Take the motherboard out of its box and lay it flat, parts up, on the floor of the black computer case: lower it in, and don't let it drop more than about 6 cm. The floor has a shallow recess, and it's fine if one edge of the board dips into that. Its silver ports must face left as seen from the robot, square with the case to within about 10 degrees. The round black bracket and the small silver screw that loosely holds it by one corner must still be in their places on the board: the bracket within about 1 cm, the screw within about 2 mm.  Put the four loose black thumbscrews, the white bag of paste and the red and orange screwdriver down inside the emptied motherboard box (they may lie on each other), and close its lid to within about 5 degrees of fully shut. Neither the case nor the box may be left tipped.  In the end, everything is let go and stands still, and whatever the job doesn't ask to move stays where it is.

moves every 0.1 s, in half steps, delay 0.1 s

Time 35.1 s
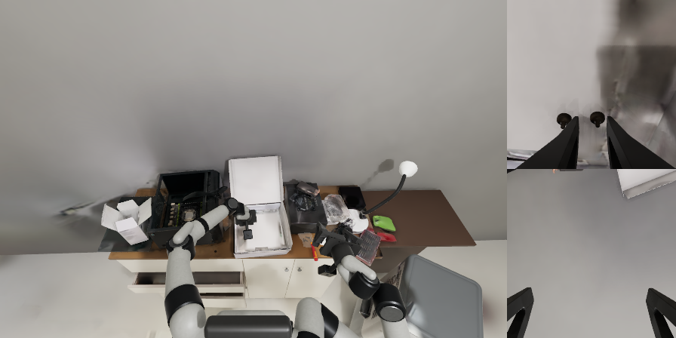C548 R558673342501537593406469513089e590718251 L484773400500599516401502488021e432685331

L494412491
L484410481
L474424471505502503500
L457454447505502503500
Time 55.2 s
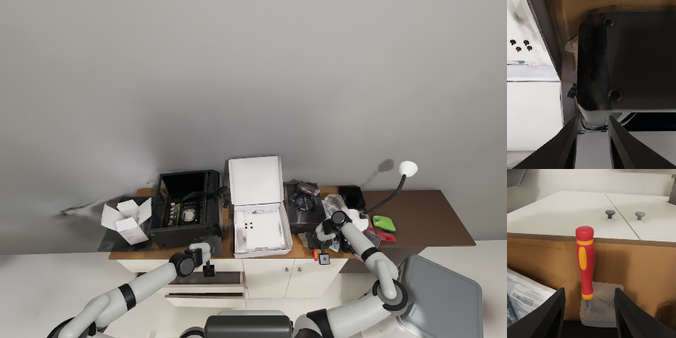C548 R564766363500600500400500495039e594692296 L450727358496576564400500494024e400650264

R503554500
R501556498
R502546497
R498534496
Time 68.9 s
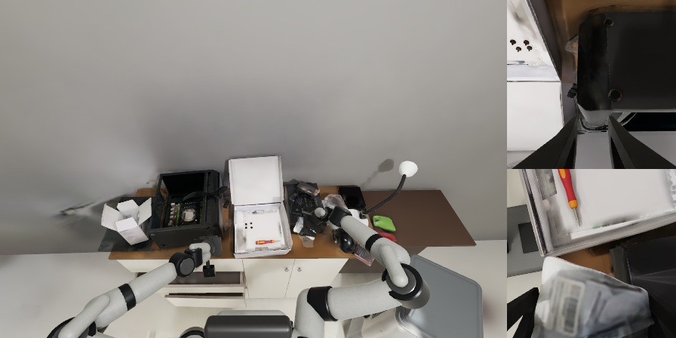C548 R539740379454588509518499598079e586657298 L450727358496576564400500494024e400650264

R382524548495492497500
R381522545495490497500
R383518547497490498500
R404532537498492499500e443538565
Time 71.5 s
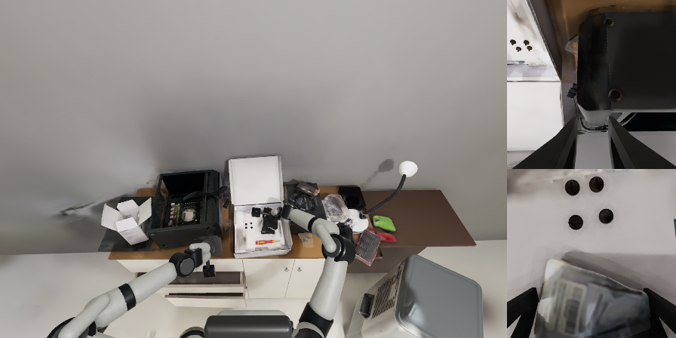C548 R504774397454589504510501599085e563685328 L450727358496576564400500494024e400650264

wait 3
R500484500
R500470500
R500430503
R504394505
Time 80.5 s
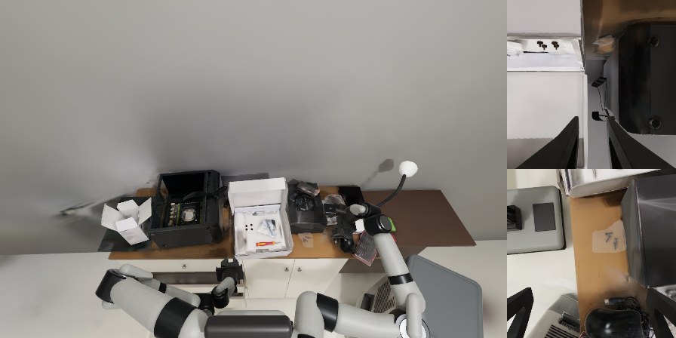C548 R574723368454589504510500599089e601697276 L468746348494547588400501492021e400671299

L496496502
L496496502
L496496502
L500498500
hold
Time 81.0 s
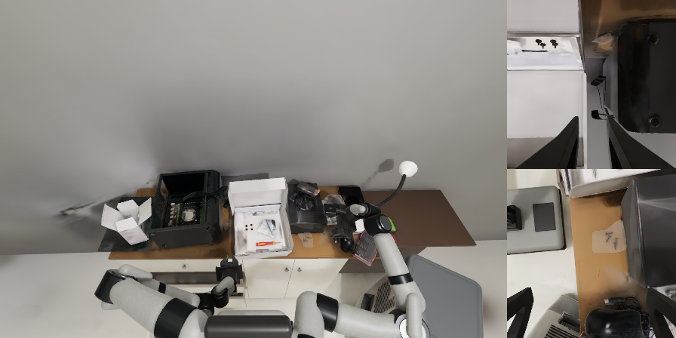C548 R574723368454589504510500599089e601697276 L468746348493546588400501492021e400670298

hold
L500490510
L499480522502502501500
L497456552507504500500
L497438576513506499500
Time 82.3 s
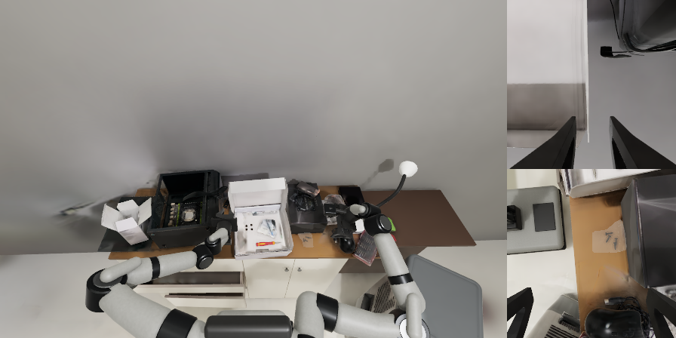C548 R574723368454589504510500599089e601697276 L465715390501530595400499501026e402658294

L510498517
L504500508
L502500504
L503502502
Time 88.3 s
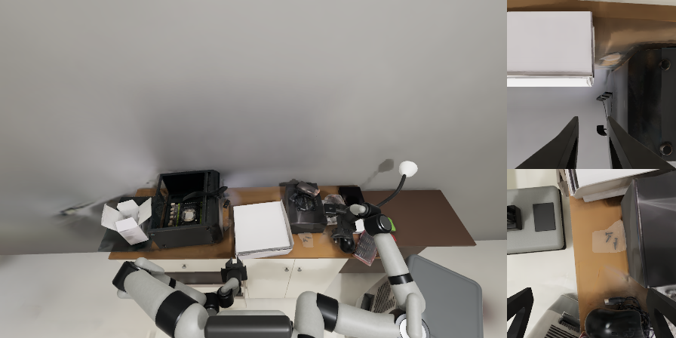C548 R574723368454589504510500599089e601697276 L471754349494548588400501492022e404679306

L487452483
L489480492
L497492498
hold
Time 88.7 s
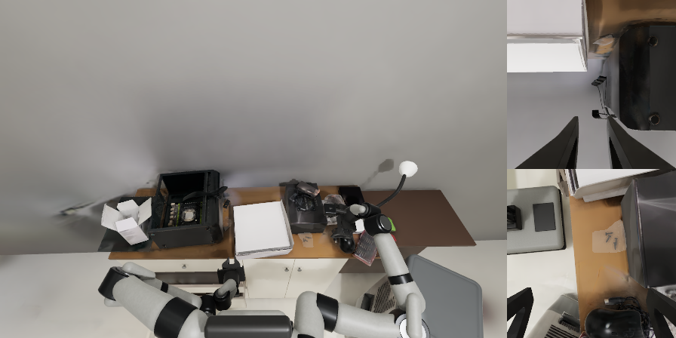C548 R574723368454589504510500599089e601697276 L470745346492547588400501491022e401671300

hold
hold
hold
hold
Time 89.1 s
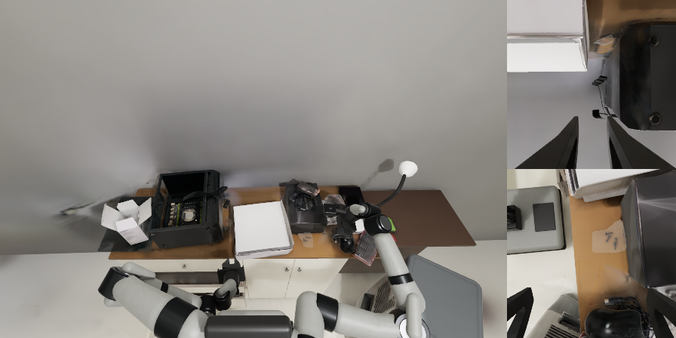C548 R574723368454589504510500599089e601697276 L470745346493547588400501491022e401671300

hold
hold
hold
hold
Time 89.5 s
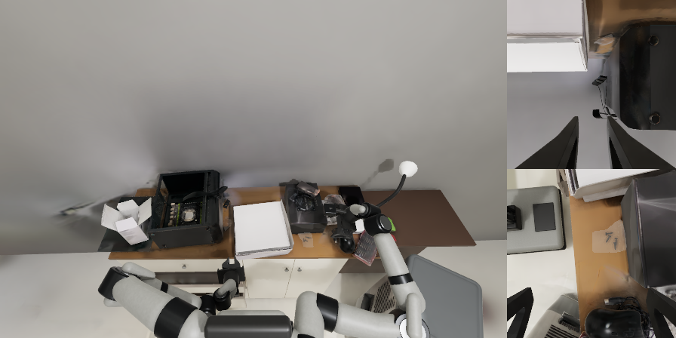C548 R574723368454589504510500599089e601697276 L470745346493547588400501491022e401671300

hold
hold
hold
hold
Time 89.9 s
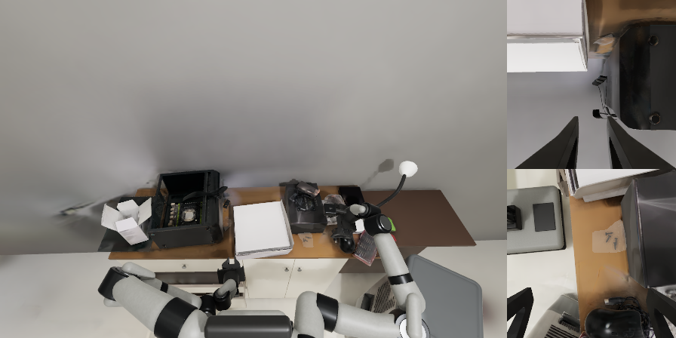C548 R574723368454589504510500599089e601697276 L470745346493547588400501491022e401671300

done
